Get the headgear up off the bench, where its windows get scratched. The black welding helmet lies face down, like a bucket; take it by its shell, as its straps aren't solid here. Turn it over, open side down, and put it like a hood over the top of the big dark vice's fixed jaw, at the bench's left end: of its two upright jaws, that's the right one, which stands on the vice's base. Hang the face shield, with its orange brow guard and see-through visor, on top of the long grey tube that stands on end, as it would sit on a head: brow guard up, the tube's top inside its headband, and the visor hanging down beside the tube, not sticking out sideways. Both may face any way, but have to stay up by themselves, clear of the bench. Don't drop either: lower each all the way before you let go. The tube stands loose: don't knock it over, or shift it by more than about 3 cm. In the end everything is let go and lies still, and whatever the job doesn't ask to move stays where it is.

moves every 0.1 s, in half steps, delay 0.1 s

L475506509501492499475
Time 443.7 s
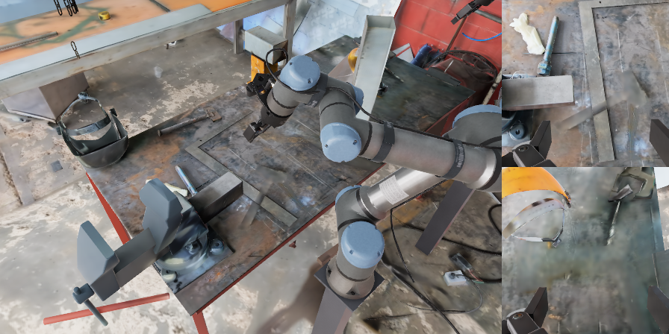C545 R712670629468588535576501565087 L501672449472588537576497565087

L448510519503486494475
L405520536506474491475
L380524547506466489493
L363532556507460490500
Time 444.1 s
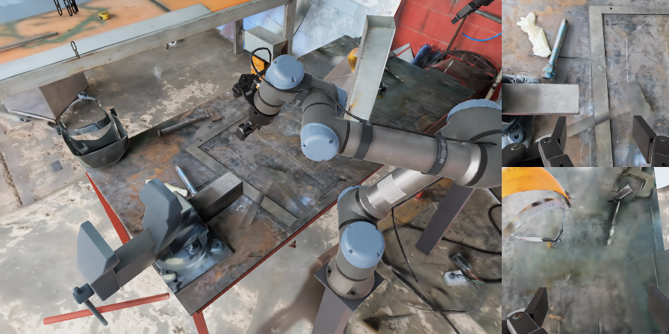C545 R712670629468588535576501565087 L489674453471589536568493573062

L363532559507460490500
L366532559508460491500
L366532559507460493500
L366534556506458494500
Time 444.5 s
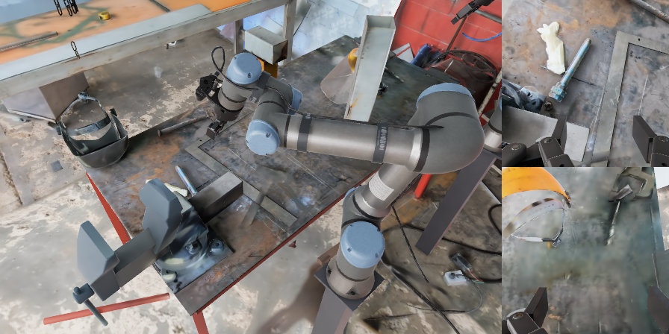C545 R712670629468588535576501565087 L464680464468589532546485588062

L365536557507458496500
L366538559507458496500
L367540560508458497500
L367540560508456497500
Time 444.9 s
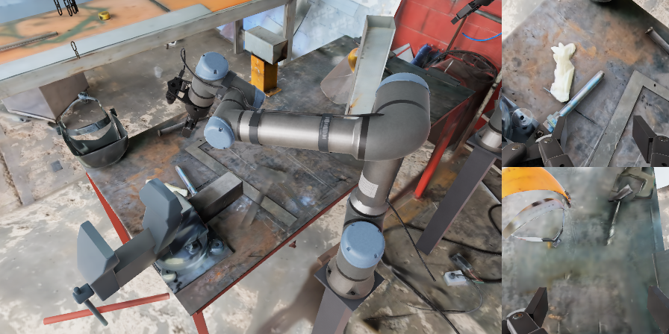C545 R712670629468588535576501565087 L439687474462589526520480596062

L367542560510456499500
L369544562510456501500
L370546560510456501500
L370546560511456503500
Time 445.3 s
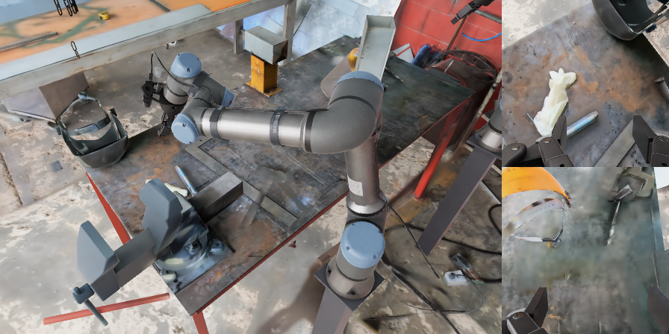C545 R712670629468588535576501565087 L415695485456588520493474596062

L369548559513456504500
L369550559514456506500
L370550557514456506500
L379548554513460507500
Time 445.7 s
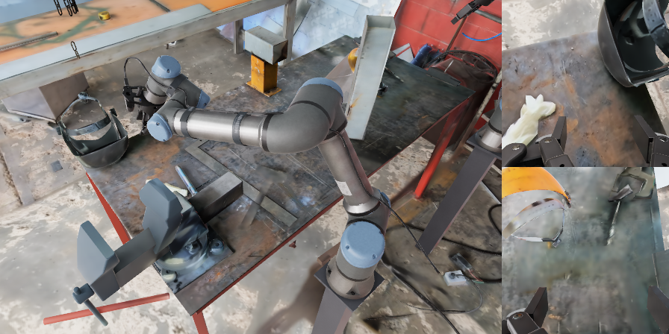C545 R712670629468588535576501565087 L391704496449585513467466588062

L391546550511462508500
L417538539510470507500
L437530530509476506500
L469516514506488503500
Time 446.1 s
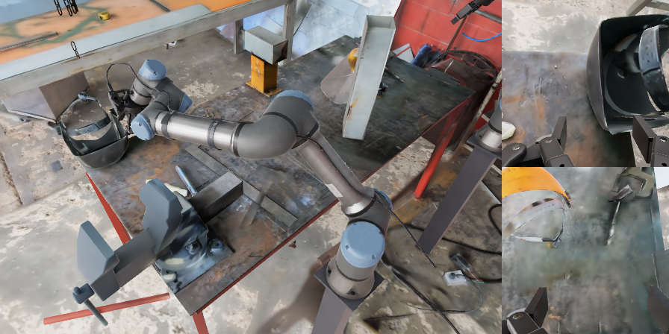C545 R712670629468588535576501565087 L372712504443582507450458576062

L487508507
hold
hold
hold
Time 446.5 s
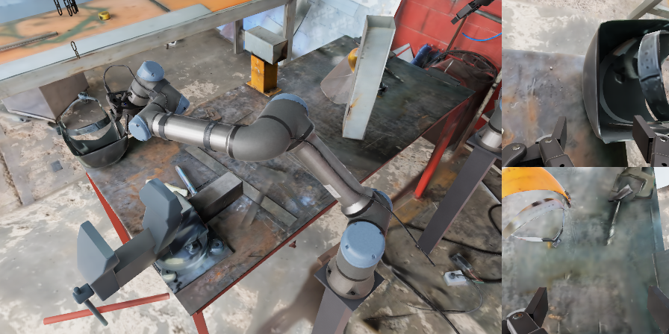C545 R712670629468588535576501565087 L369713505442581506448457573062

hold
L477528503
L455562503500504500500
L439588505
L439588505
L442584507
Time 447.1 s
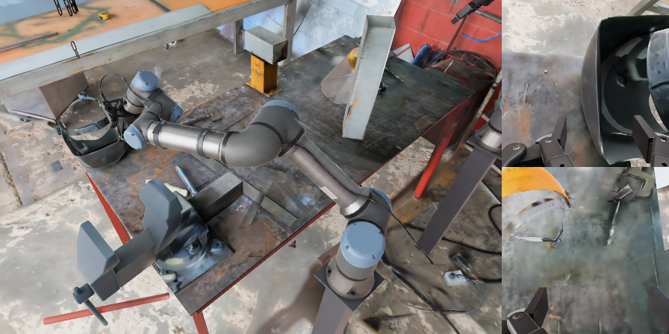C545 R712670629468588535576501565087 L362724506442581508449456574062

L445582505
L452572506
L456564505
L467550504
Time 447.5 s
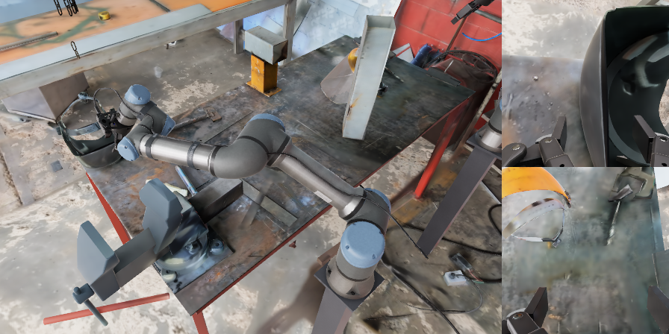C545 R712670629468588535576501565087 L352737507442581508449456574062

L473544502
L486526500500502500460
L493516499500502500460
L499506499500502500460
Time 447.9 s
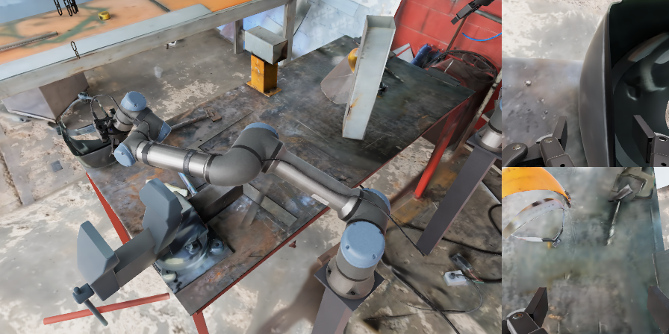C545 R712670629468588535576501565087 L347744508442581508449456574052

L500500500500500500460
L500500500500500500474
L500504500499500499479
L500502500500500500488
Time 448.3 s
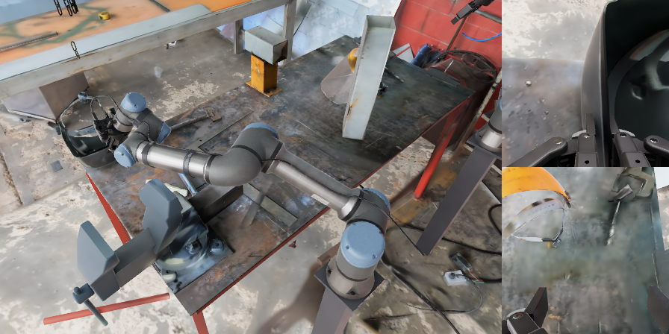C545 R712670629468588535576501565087 L347744508442581508449456574010

L500500500500500500492
L500498500500500500492
L499492501500500500492
L499496501
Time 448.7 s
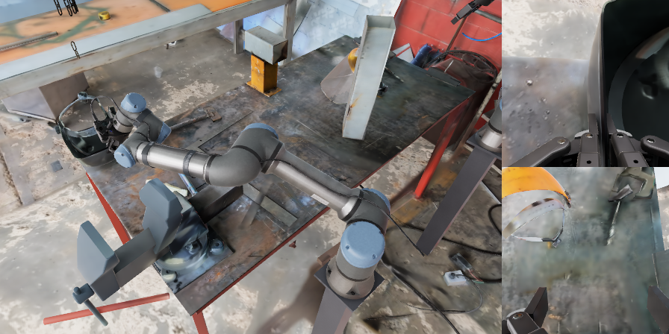C545 R712670629468588535576501565087 L347744508442581508449457575008

L500504500
L500504500
hold
hold
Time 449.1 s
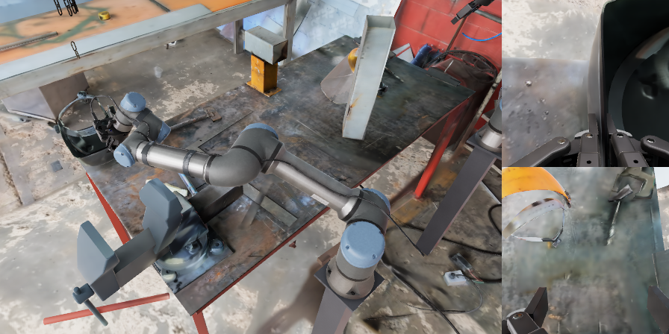C545 R712670629468588535576501565087 L347744508442581508449457575008

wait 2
L508476494
L517452491
L542414477
L559392466
L587392466510490493492
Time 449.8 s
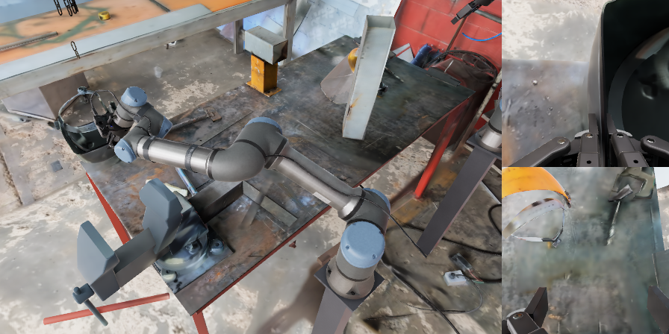C545 R712670629468588535576501565087 L352735505443582508449457575008

L602402474518480487492
L613422488527466476492
L612428498530460473492
L608438505530456470492
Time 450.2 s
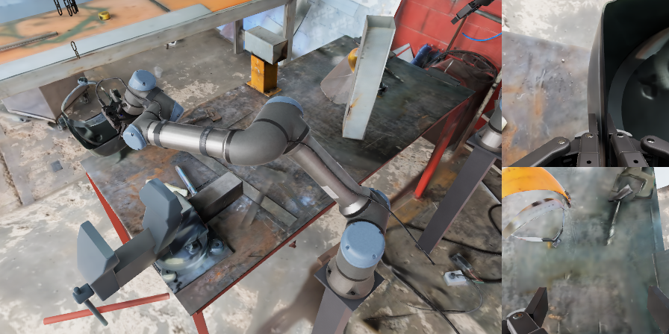C545 R712670629468588535576501565087 L371719501450586510434455561008

L606442506528454469492
L606444506525454469492
L609444506522452469492
L613446508517450472492
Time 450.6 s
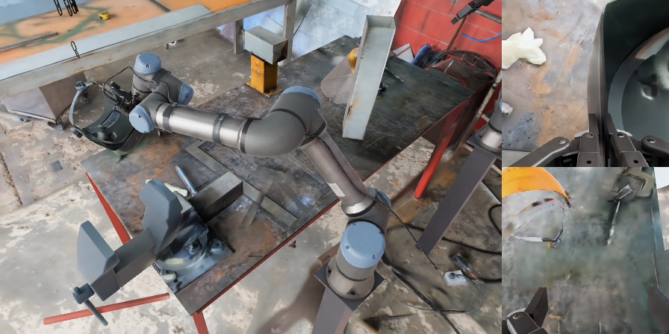C545 R712670629468588535576501565087 L390709502465593513412463530008

L615444509514448472492
L620444512508446474492
L622444511504444476492
L625444511498442479492
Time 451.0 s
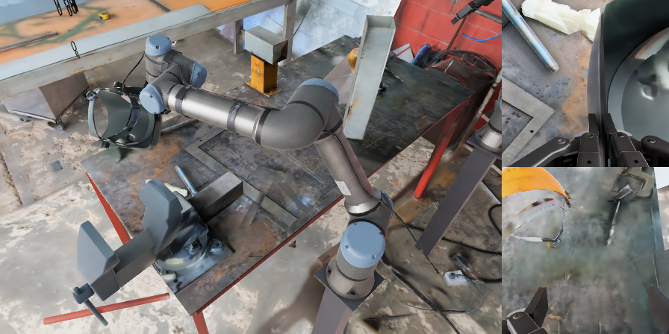C545 R712670629468588535576501565087 L411699504478597510402478496008

L625442508496442482492
L626440509490442487492
L627442508487442490492
L626448506486440494492
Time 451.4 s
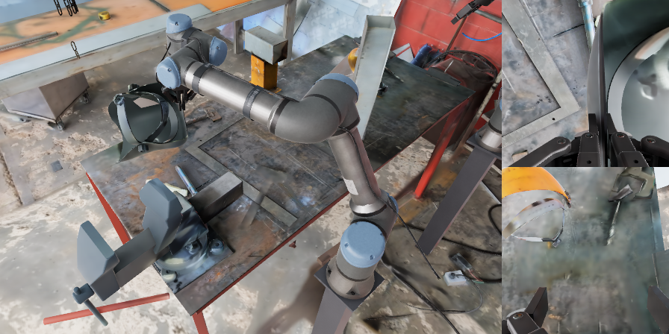C545 R712670629468588535576501565087 L434690506487599500409488460008

L624454505486440494492
L624462505484440499492
L623468503483442500492
L623476503483442503492
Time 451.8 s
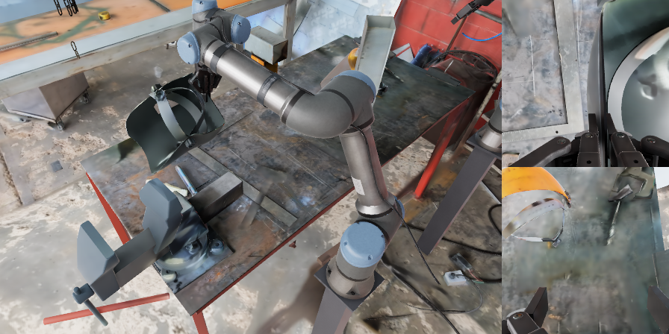C545 R712670629468588535576501565087 L457682507493599486430485430008

L622482502483442503492
L620492501484442504492
L617498498486440506492
L615512495492440503492
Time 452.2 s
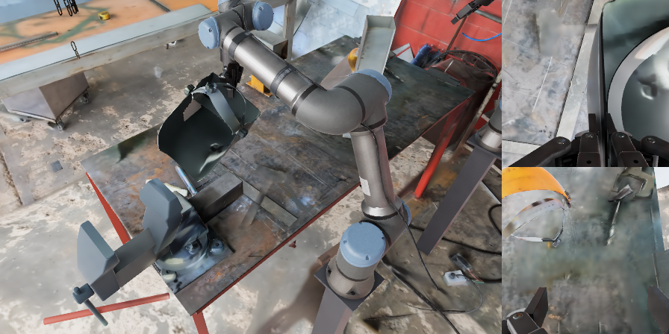C545 R712670629468588535576501565087 L480680508499597474461475411008

L613520494494438500492
L610532494500440497492
L607538494501440496492
L603546492506440491492
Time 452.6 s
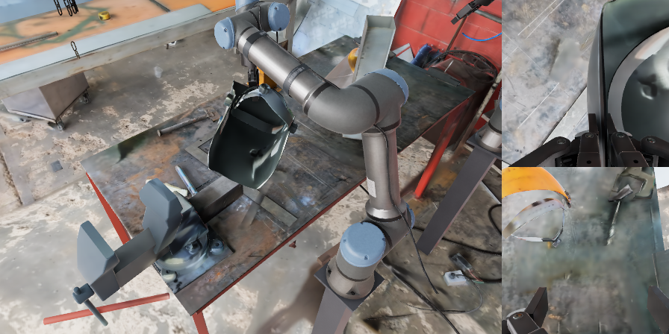C545 R712670629468588535576501565087 L500684507510596473498473404008

L602550491506440489492
L598554490507440487492
L595558487507440487492
L592562481508440486492
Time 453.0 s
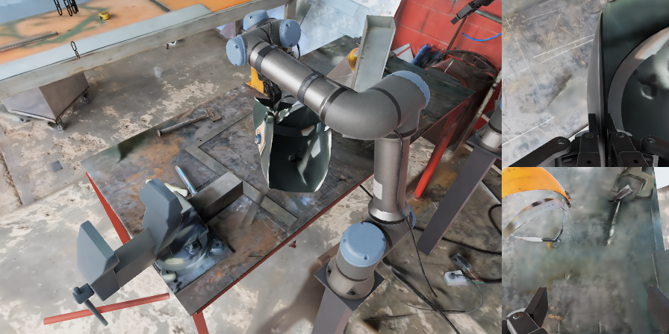C545 R712670629468588535576501565087 L519694506525595483533475409008

L590564477511442486492
L589570473513442484492
L589574470513442484492
L587588466513444484492
